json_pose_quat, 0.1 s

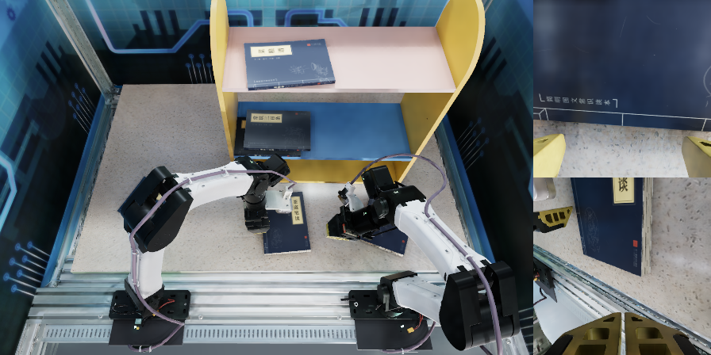R 156 -156 97, -3 66 -75, 2 -75 -66, 0. L 248 34 24, 5 -4 -100, -99 -10 -5, 75. Camera -167 -3 945, 50 1 -86, 0 -100 -1
{"right": {"position": [0.156, -0.156, 0.097], "rotation": [0.351, -0.936, -0.013, 0.012], "gripper": 0.000}, "left": {"position": [0.248, 0.034, 0.024], "rotation": [0.004, -0.742, 0.670, -0.031], "gripper": 0.075}}

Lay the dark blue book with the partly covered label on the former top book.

{"right": {"position": [0.164, -0.147, 0.088], "rotation": [0.355, -0.935, -0.017, 0.012], "gripper": 0.001}, "left": {"position": [0.233, 0.035, 0.045], "rotation": [0.009, -0.799, 0.594, -0.092], "gripper": 0.069}}
